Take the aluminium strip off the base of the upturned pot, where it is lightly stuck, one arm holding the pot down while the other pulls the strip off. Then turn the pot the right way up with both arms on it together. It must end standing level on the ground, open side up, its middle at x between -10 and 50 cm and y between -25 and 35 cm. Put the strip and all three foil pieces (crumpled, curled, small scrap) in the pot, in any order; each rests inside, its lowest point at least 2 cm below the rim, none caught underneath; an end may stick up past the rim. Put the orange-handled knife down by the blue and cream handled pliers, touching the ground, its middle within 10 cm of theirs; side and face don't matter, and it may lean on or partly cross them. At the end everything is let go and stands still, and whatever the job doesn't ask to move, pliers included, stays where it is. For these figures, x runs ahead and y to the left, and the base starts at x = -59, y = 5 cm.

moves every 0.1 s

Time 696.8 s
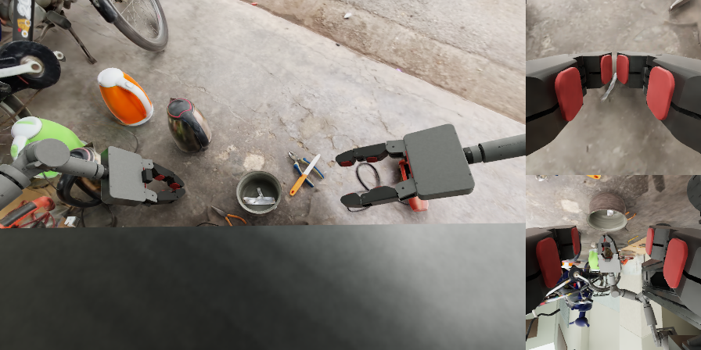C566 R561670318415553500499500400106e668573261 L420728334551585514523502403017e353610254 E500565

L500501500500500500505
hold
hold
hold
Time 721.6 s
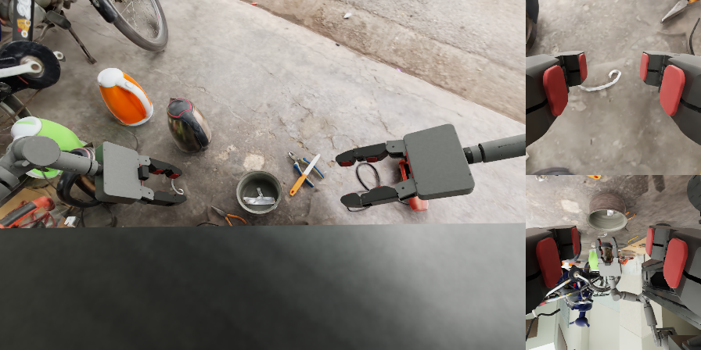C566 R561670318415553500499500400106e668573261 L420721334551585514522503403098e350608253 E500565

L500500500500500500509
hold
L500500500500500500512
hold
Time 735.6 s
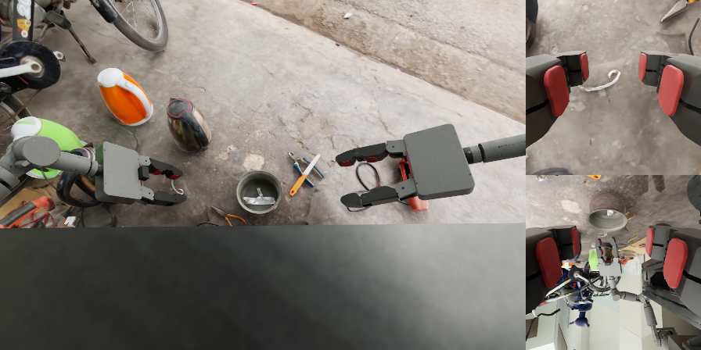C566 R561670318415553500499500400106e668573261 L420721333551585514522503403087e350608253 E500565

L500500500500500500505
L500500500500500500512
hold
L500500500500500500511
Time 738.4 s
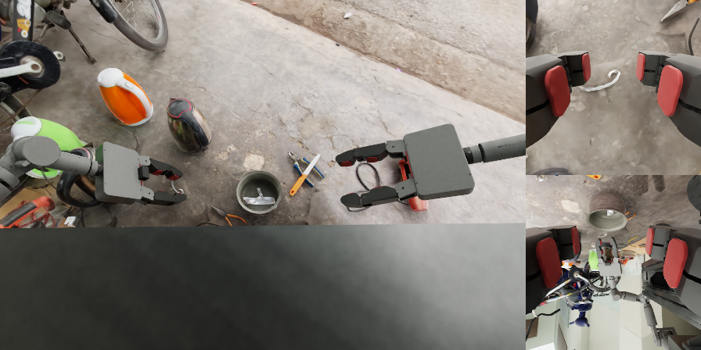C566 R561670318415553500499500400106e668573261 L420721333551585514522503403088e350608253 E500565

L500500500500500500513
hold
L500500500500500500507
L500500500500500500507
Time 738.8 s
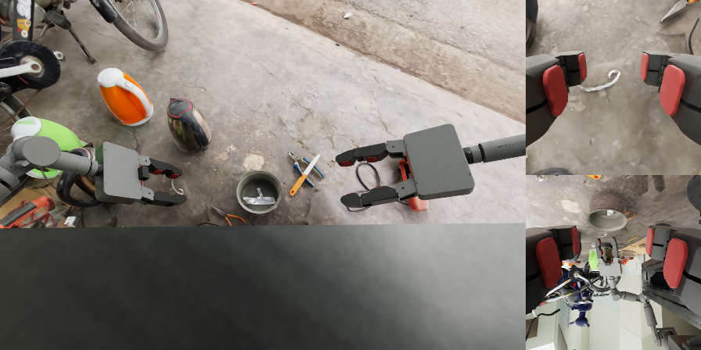C566 R561670318415553500499500400106e668573261 L420721333551585514522503403086e350608253 E500565

hold
L500500500500500500513
hold
hold
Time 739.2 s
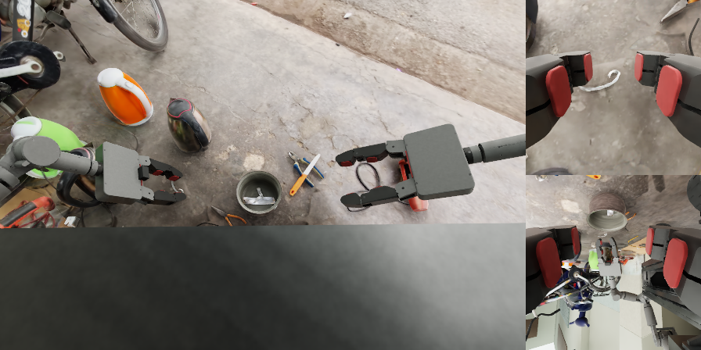C566 R561670318415553500499500400106e668573261 L420721333551585514522503403085e350608253 E500565

L500500500500500500516
hold
L500500500500500500506
L500500500500500500510
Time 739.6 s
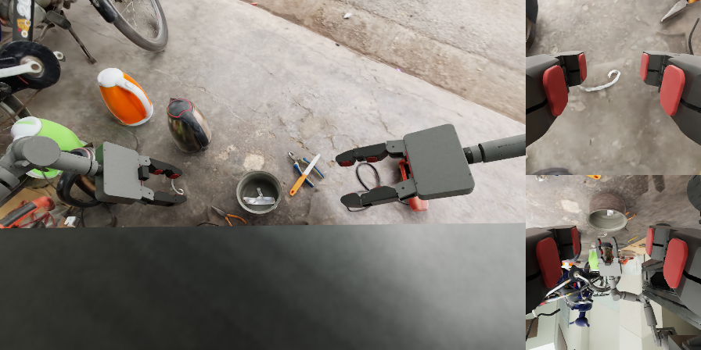C566 R561670318415553500499500400106e668573261 L420721333551585514522503403086e350608253 E500565

hold
L500500500500500500512
hold
hold
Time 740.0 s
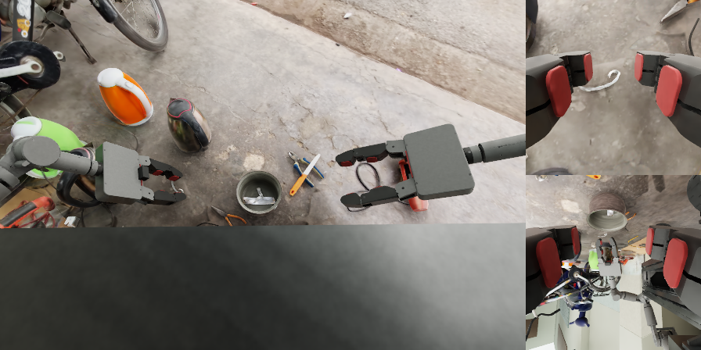C566 R561670318415553500499500400106e668573261 L420721333551585514522503403085e350608253 E500565

L500500500500500500516
hold
L500500500500500500507
L500500500500500500511
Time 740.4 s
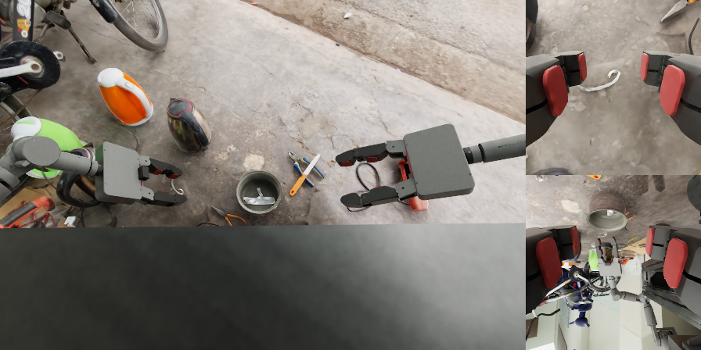C566 R561670318415553500499500400106e668573261 L420721333551585514522503403095e350608253 E500565

hold
L500500500500500500512
hold
hold
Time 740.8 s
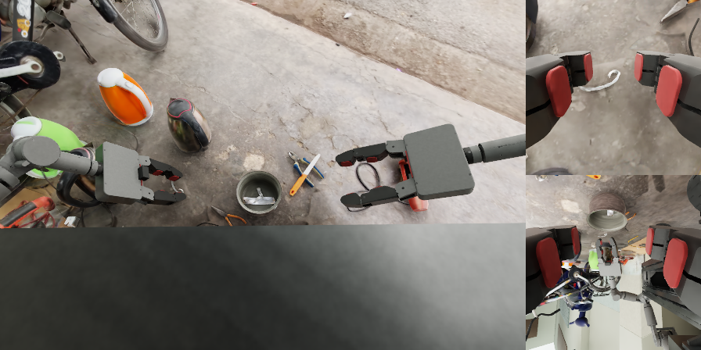C566 R561670318415553500499500400106e668573261 L420721333551585514522503403085e350608253 E500565

L500500500500500500512
hold
hold
L500499500500500500515
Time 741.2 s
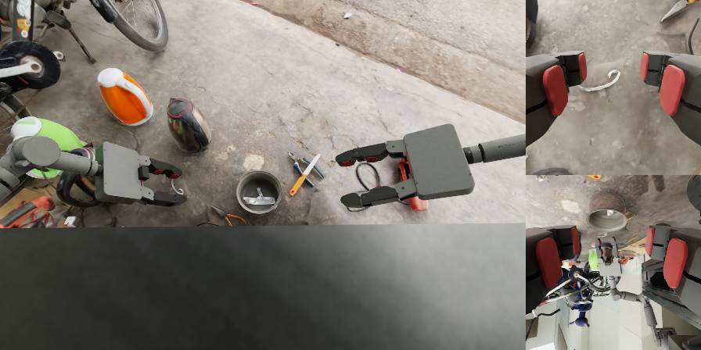C566 R561670318415553500499500400106e668573261 L420721333551585514522503403089e350608253 E500565

hold
L500500500500500500508
L501500500500500500506
hold
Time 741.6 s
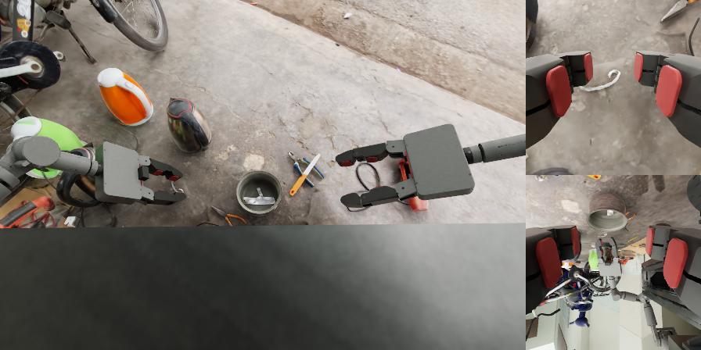C566 R561670318415553500499500400106e668573261 L420721333551585514522503403084e350608253 E500565

L500500500500500500513
hold
hold
L500500500500500500515
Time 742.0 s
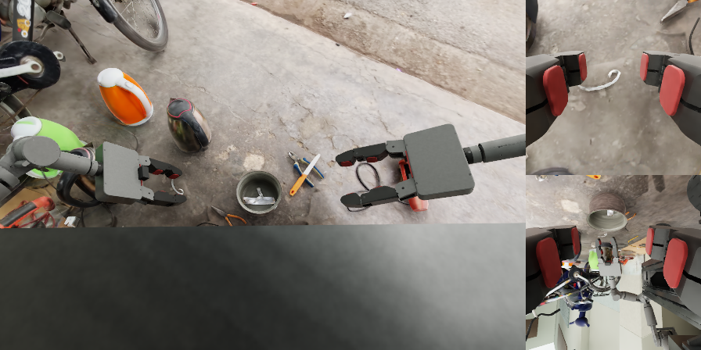C566 R561670318415553500499500400106e668573261 L420721333551585514522503403090e350608253 E500565

hold
hold
L500500499500500500509
hold
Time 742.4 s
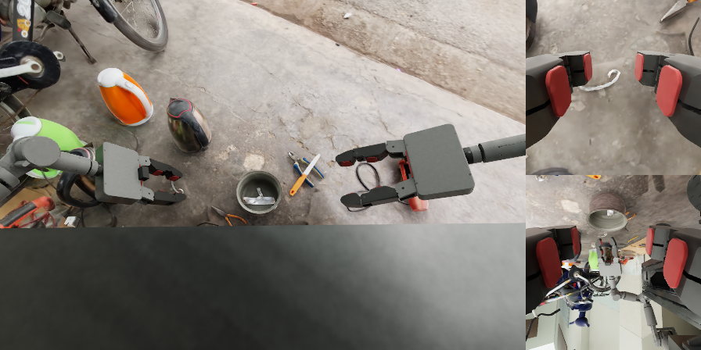C566 R561670318415553500499500400106e668573261 L420722333551585514522503403085e350608253 E500565

L500500500500500500511
hold
hold
L500500500500500500517
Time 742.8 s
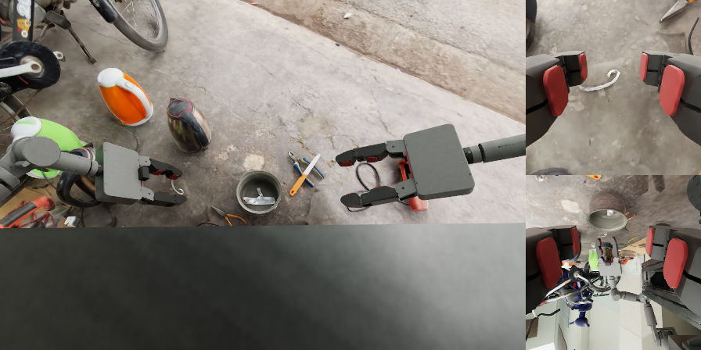C566 R561670318415553500499500400106e668573261 L420722333551585514522503403090e350608253 E500565

hold
L500500500500500500507
L500500500500500500512
hold
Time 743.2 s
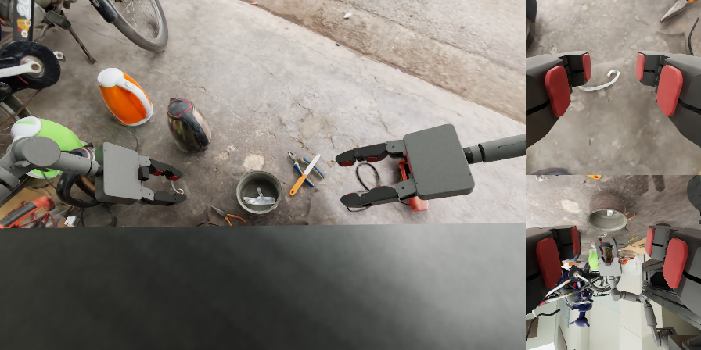C566 R561670318415553500499500400106e668573261 L420722333551585514522503403085e350608253 E500565

L500500500500500500508
L500500500500500500505
hold
L500500500500500500514
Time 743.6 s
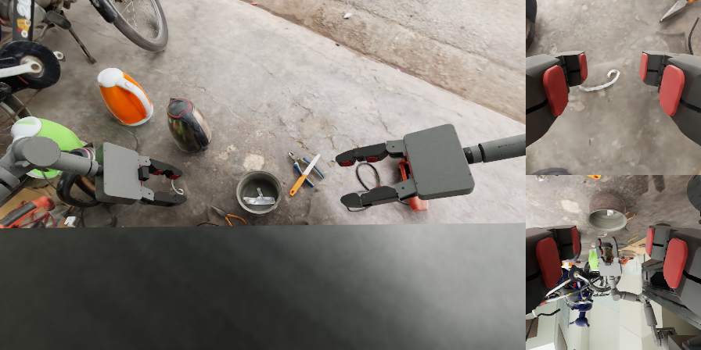C566 R561670318415553500499500400106e668573261 L420722333551585514522503403092e350608253 E500565

hold
hold
L500500500500500500517
hold
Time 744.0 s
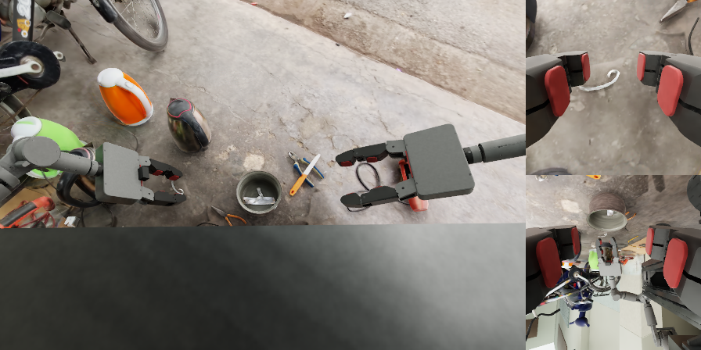C566 R561670318415553500499500400106e668573261 L420722333551585514522503403084e350608253 E500565

L500500500500500500505
L500500500500500500510
hold
L500500499500500500513
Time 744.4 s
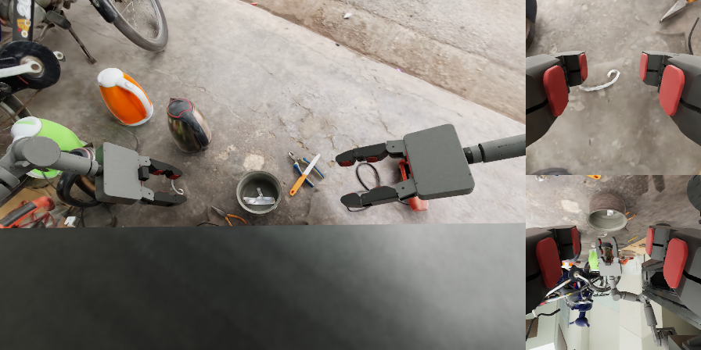C566 R561670318415553500499500400106e668573261 L420722333551585514522503403092e350608253 E500565

hold
hold
L500500500500500500516
L500499500
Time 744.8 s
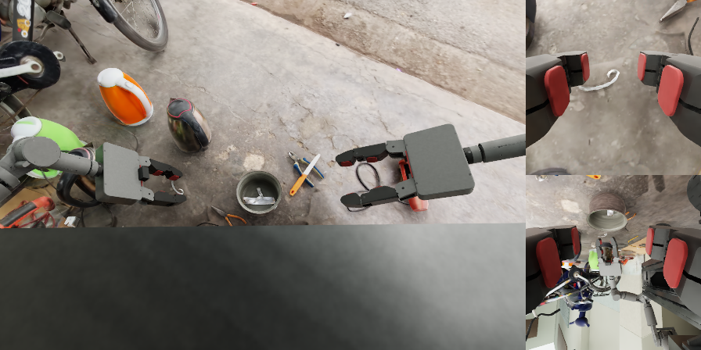C566 R561670318415553500499500400106e668573261 L420722333551585514522503403084e350608252 E500565

L500499500500500500507
L500500500500500500511
hold
L500500500500500500510
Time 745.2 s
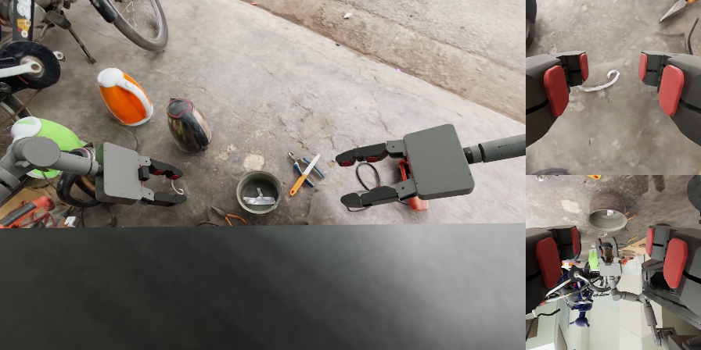C566 R561670318415553500499500400106e668573261 L420721333551585514522503403091e350608252 E500565

L500500501500500500505
L500500500
L500500500500500500512
hold
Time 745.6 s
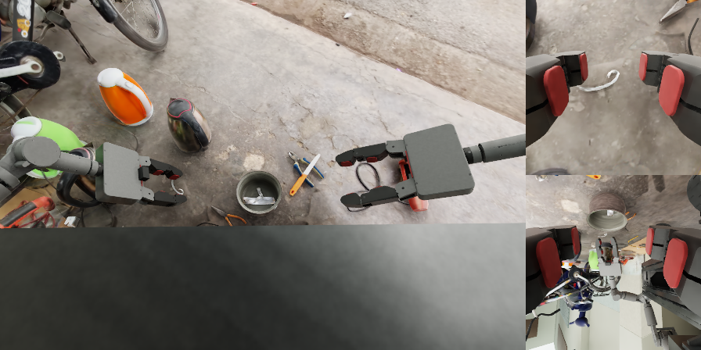C566 R561670318415553500499500400106e668573261 L420721333551585514522503403082e350608252 E500565

hold
L500500500500500500517
hold
L500499500500500500507
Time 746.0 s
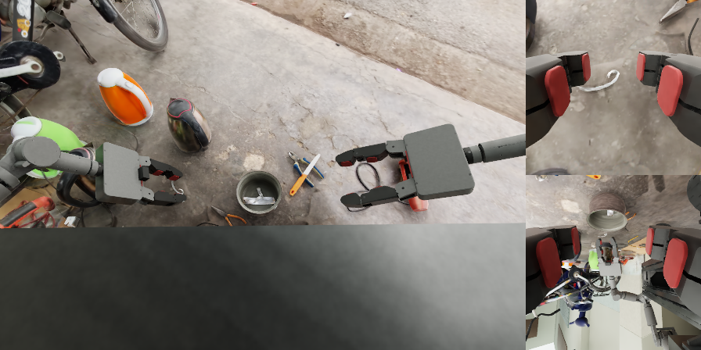C566 R561670318415553500499500400106e668573261 L420721333551585514522503403088e350608252 E500565

L500500500499500500511
hold
L500499500500500500511
hold
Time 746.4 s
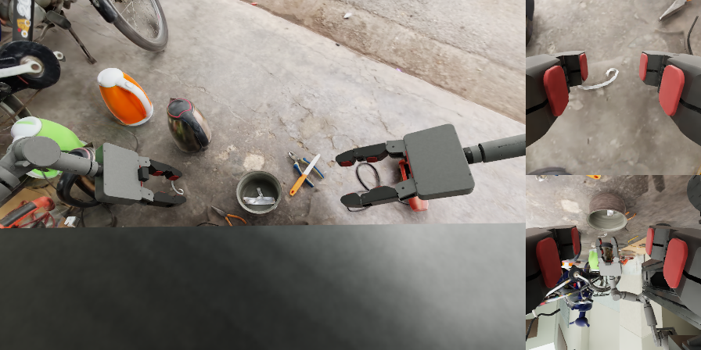C566 R561670318415553500499500400106e668573261 L420722333551585514522502403082e350608253 E500565

hold
L500500500500500500510
hold
L500500500500500500505
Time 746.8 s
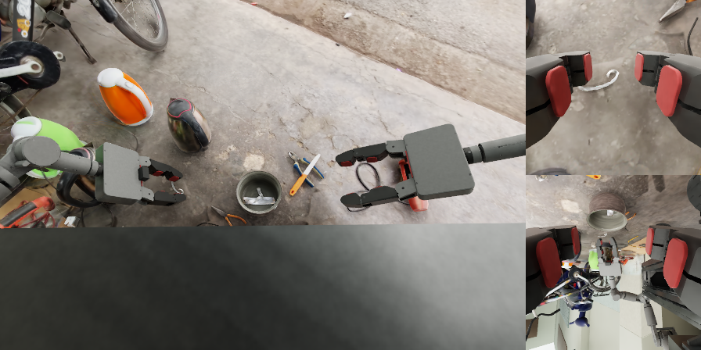C566 R561670318415553500499500400106e668573261 L420722333551585514522502403084e350608253 E500565

L500500500500500500514
hold
L500500500500500500507
L500500500500500500509
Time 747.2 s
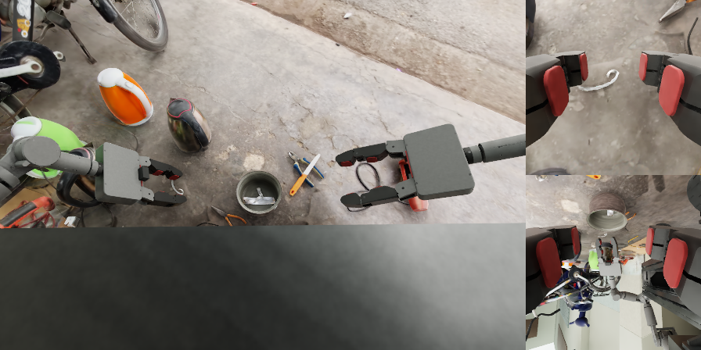C566 R561670318415553500499500400106e668573261 L420722333551585514522502403084e350608253 E500565

hold
L500500500500500500510
hold
hold
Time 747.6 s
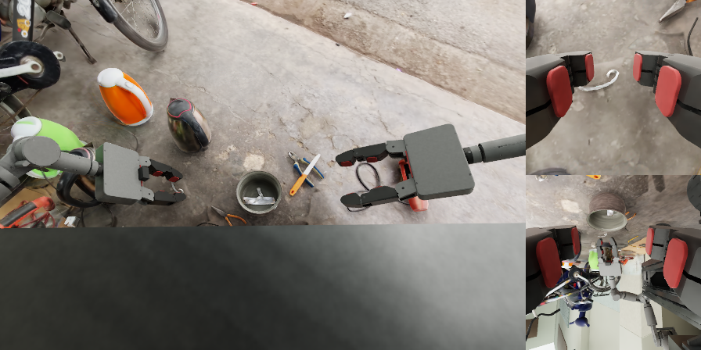C566 R561670318415553500499500400106e668573261 L420722333551585514522502403082e350608253 E500565

L500500500500500500513
hold
hold
L500500500500500500516
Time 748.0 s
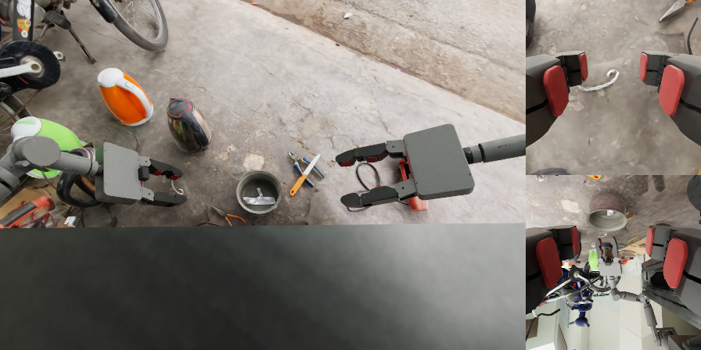C566 R561670318415553500499500400106e668573261 L420722333551585514522502403086e350608253 E500565

hold
L500500500500500500506
L500500500500500500507
hold
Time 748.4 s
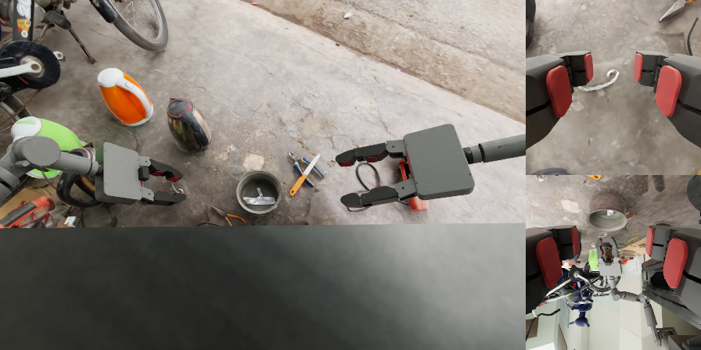C566 R561670318415553500499500400106e668573261 L420722333551585514522502403082e350608253 E500565

L500500500500500500513
hold
hold
L500500500500500500516
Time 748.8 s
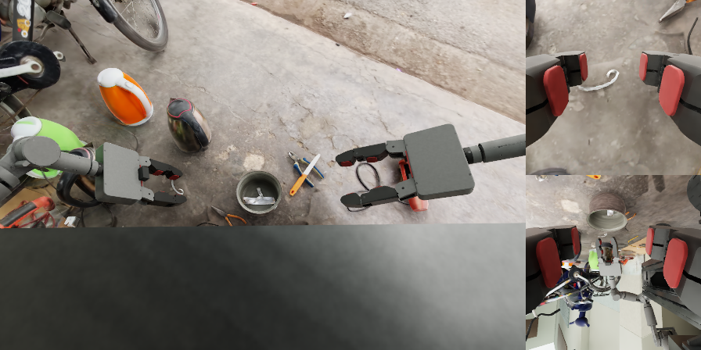C566 R561670318415553500499500400106e668573261 L420722333551585514522502403088e350608253 E500565

hold
L500500500500500500505
L500500500500500500511
hold
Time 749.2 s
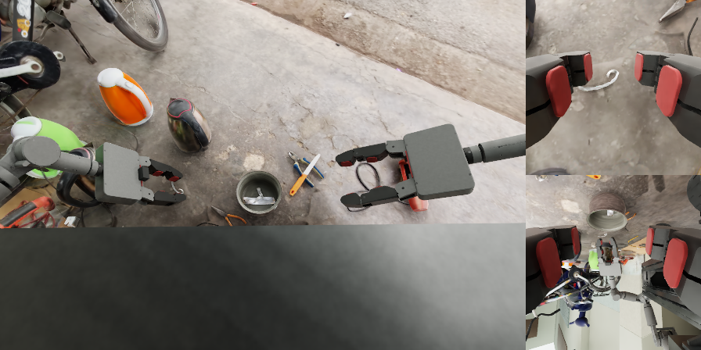C566 R561670318415553500499500400106e668573261 L420722333551585514522502403083e350608253 E500565

L500500500500500500510
hold
hold
L500500500500500500514
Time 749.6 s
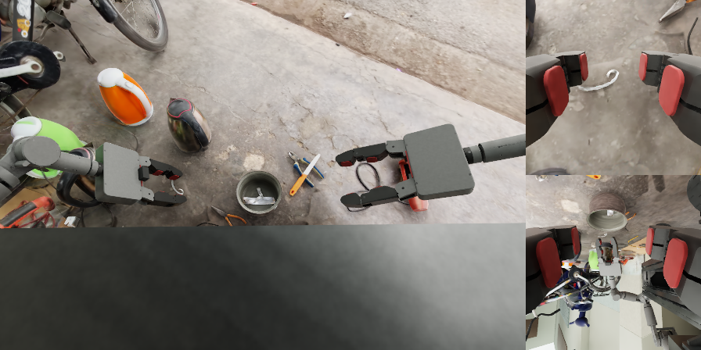C566 R561670318415553500499500400106e668573261 L420722333551585514522502403090e350608253 E500565

hold
hold
L499500500500500500516
hold
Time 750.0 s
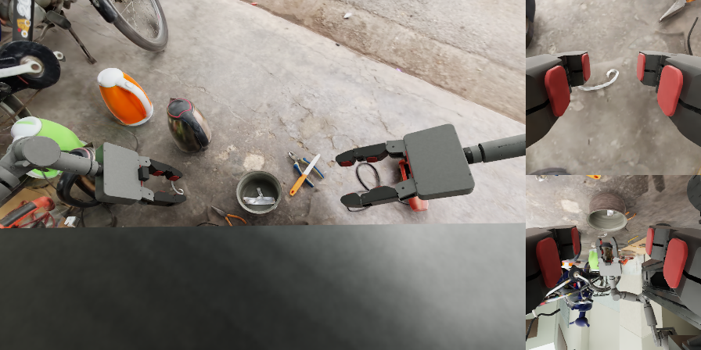C566 R561670318415553500499500400106e668573261 L420722333551585514522502403082e350608253 E500565

L500500500500500500505
L500500500500500500512
hold
L500499500500500500510
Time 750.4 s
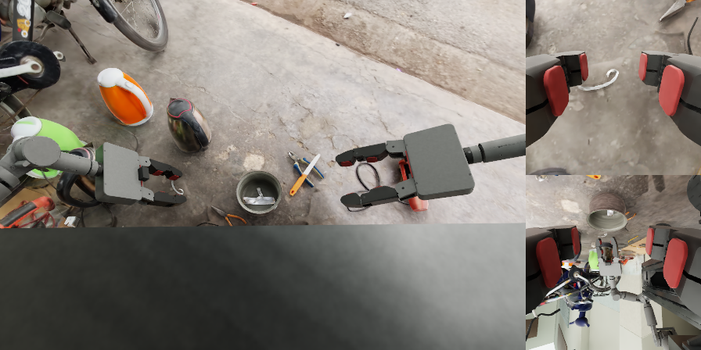C566 R561670318415553500499500400106e668573261 L420722333551585514522502403090e350608253 E500565

hold
hold
L500500500500500500511
hold
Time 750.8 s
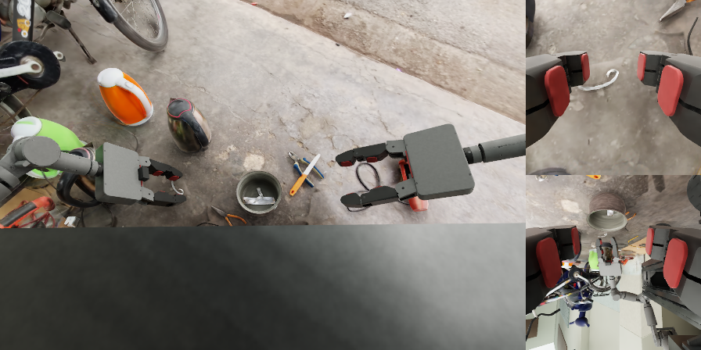C566 R561670318415553500499500400106e668573261 L420722333551585514522502403079e350608253 E500565

hold
L501500500500500500515
hold
hold
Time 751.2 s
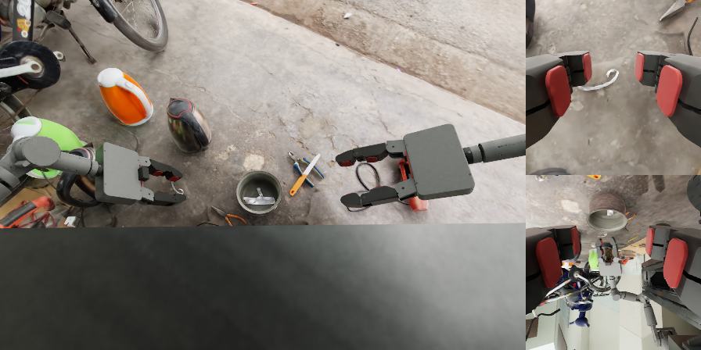C566 R561670318415553500499500400106e668573261 L420722333551585514522502403084e350608253 E500565

L500500500500500500511
hold
L500500500500500500513
hold
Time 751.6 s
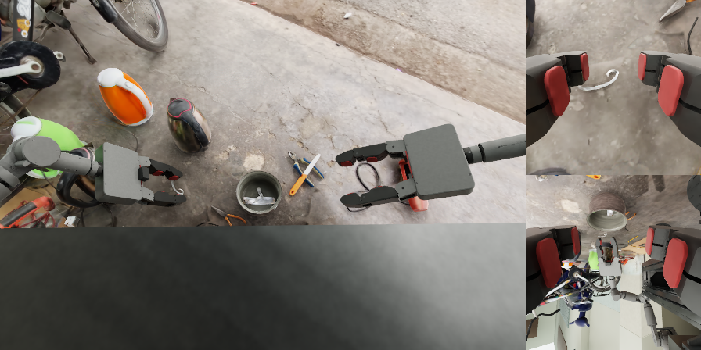C566 R561670318415553500499500400106e668573261 L420722333551585514522502403077e350608253 E500565

hold
L500500500500500500515
hold
L500500500500500500505
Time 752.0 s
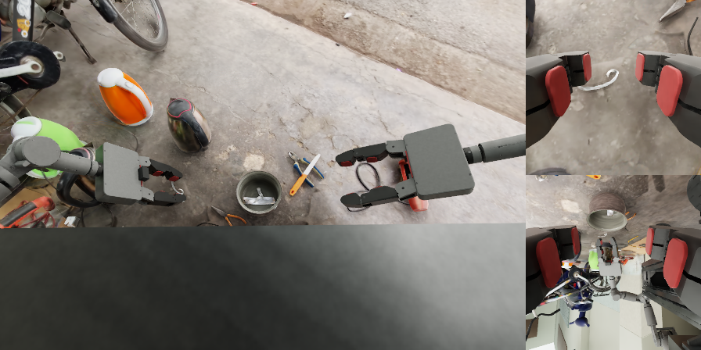C566 R561670318415553500499500400106e668573261 L420722333551585514522502403085e350608253 E500565

L500500500500500500510
hold
L500500500500500500509
L500500500500500500505
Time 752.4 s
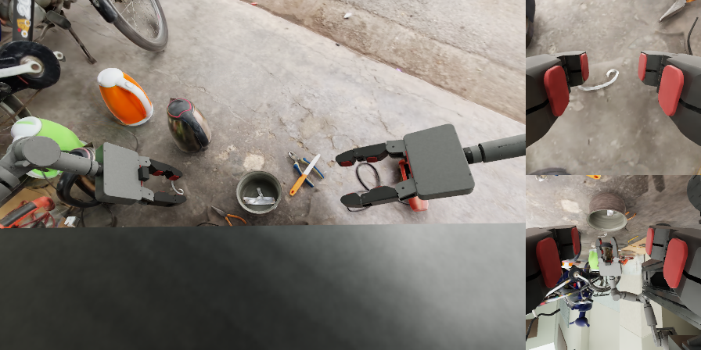C566 R561670318415553500499500400106e668573261 L420722333551585514522502403080e350608253 E500565

hold
L500499500500500500514
hold
hold
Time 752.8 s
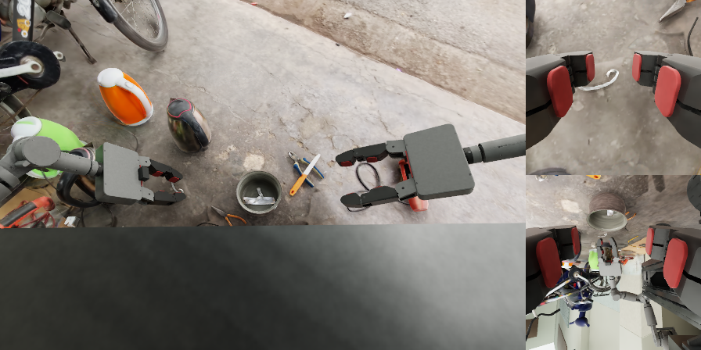C566 R561670318415553500499500400106e668573261 L420722333551585514522502403079e350608253 E500565

L500500500500500500516
hold
L500500500500500500506
L500500500500500500514
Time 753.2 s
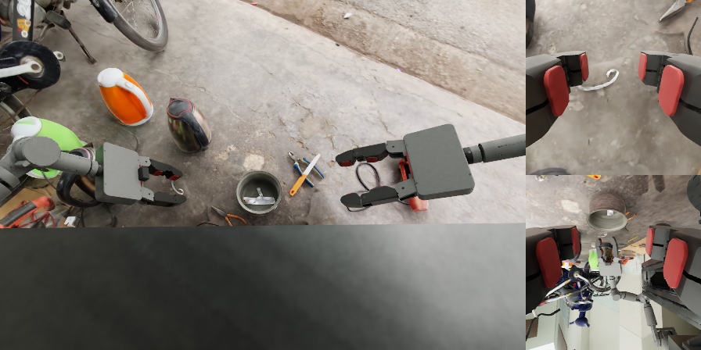C566 R561670318415553500499500400106e668573261 L420722333551585514522502403083e350608253 E500565

hold
L500500500500500500509
L500500499500500500507
hold
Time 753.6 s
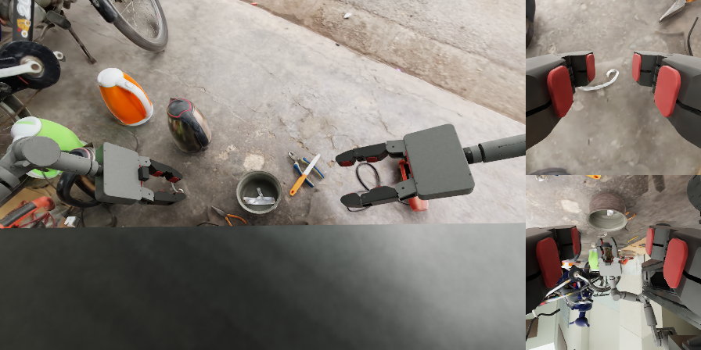C566 R561670318415553500499500400106e668573261 L420722333551585514522502403078e350608253 E500565

L500500500500500500514
hold
hold
L500500500500500500516
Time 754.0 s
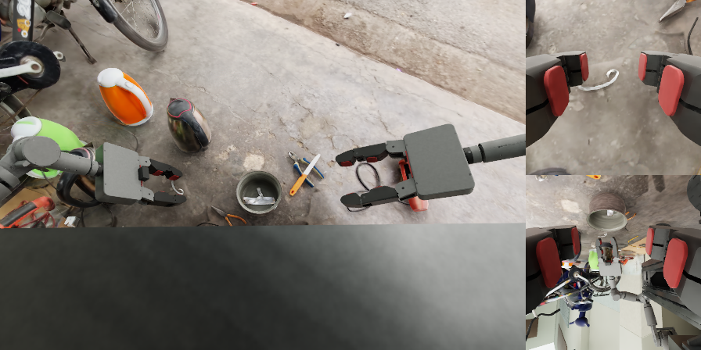C566 R561670318415553500499500400106e668573261 L420722333551585514522502403089e350608253 E500565

hold
L500500500500500500506
L500500500500500500510
hold
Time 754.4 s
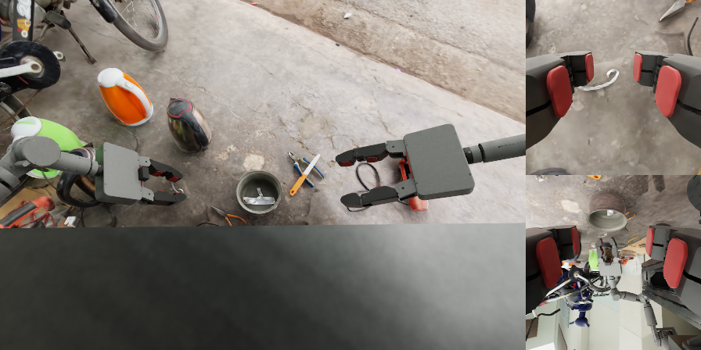C566 R561670318415553500499500400106e668573261 L420722333551585514522502403080e350608253 E500565

L500500500500500500513
hold
hold
L500500500500500500518
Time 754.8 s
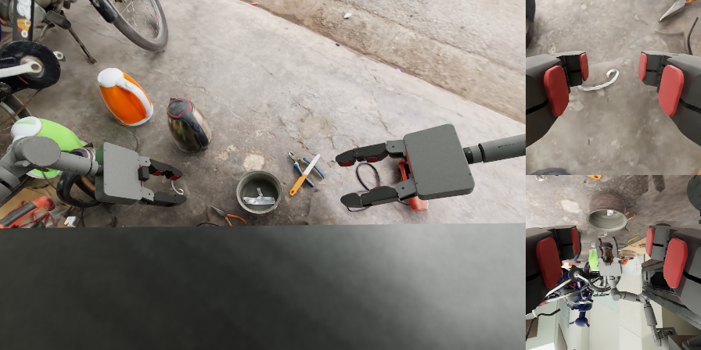C566 R561670318415553500499500400106e668573261 L420722333551585514522502403086e350608253 E500565

hold
L500500500500500500507
L500500500500500500512
hold
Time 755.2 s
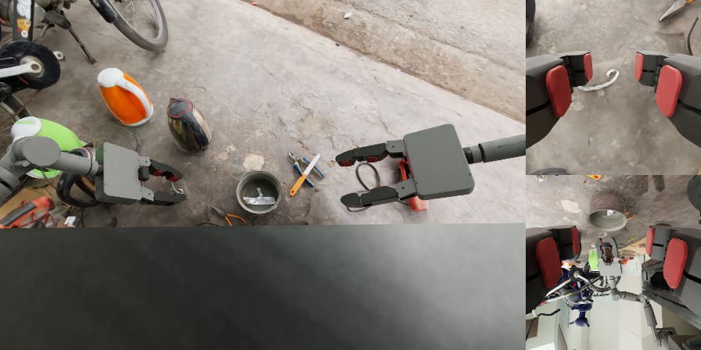C566 R561670318415553500499500400106e668573261 L420722333551585514522502403081e350608253 E500565

L500500500500500500509
L500500500500500500505
hold
L500500500500500500512
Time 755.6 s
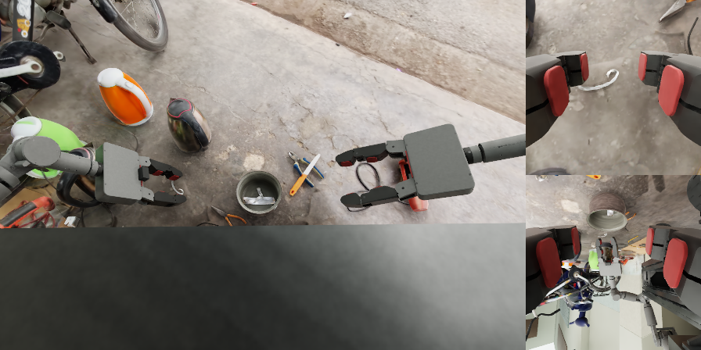C566 R561670318415553500499500400106e668573261 L420722333551585514522502403089e350608253 E500565

hold
hold
L499500500500500500512
hold
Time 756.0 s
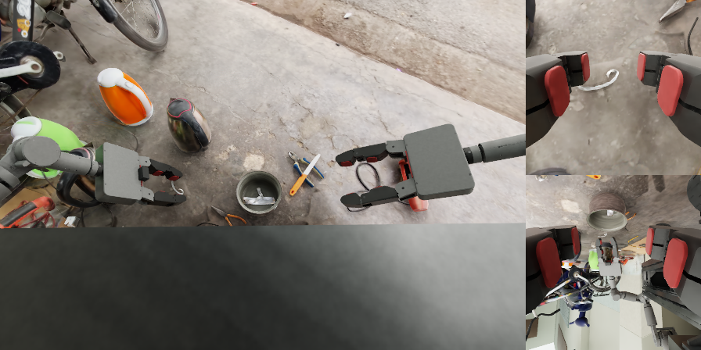C566 R561670318415553500499500400106e668573261 L420722333551585514522502403079e350608253 E500565

hold
L500500500500500500515
hold
L500500500500500500507
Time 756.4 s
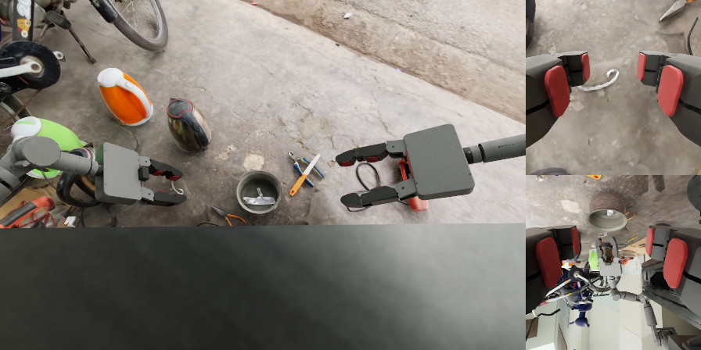C566 R561670318415553500499500400106e668573261 L420722333551585514522502403087e350608253 E500565

L500500500500500500506
hold
L500500500500500500514
hold
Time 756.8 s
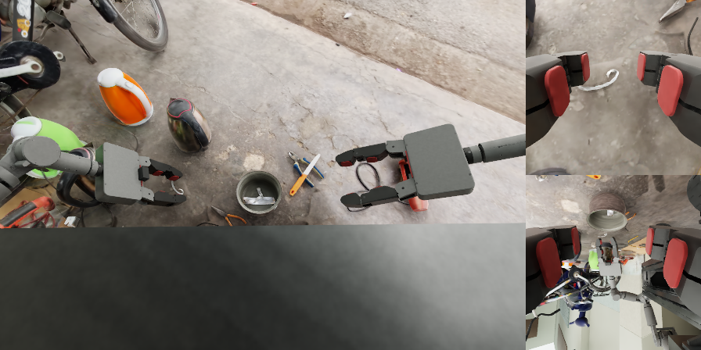C566 R561670318415553500499500400106e668573261 L420722333551585514522502403078e350608253 E500565

hold
L500499500500500500516
hold
L500500500500500500509
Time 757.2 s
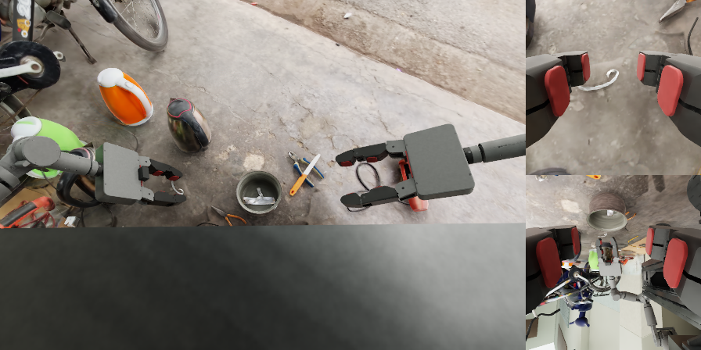C566 R561670318415553500499500400106e668573261 L420722333551585514522502403087e350608253 E500565

L500500500500500500506
hold
L500500500500500500512
hold
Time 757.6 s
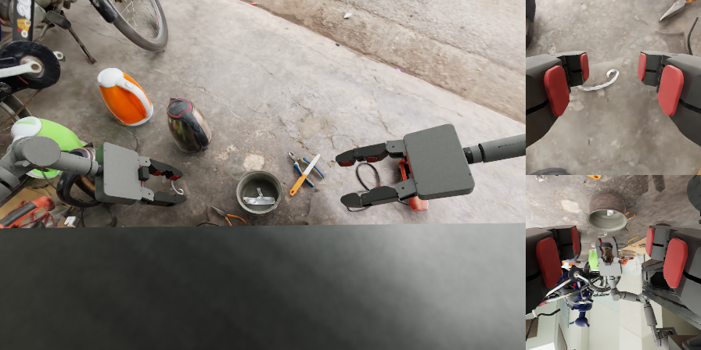C566 R561670318415553500499500400106e668573261 L420722333551585514522502403078e350608253 E500565

hold
L500500500500500500513
hold
hold
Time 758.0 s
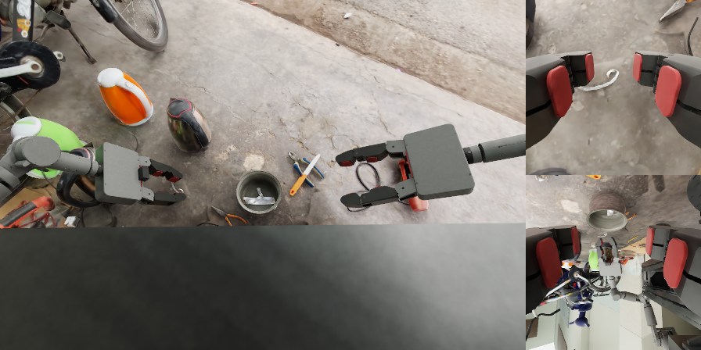C566 R561670318415553500499500400106e668573261 L420722333551585514522502403080e350608253 E500565

L500500500500500500516
hold
L500500500500500500506
L500500500500500500508
